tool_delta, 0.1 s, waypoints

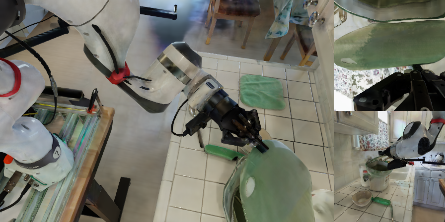R 230 508 233, 66 16 -73, 74 2 67, 0. Camera 831, 0 83 56, 100 0 0

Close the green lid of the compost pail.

R533479493500501502499
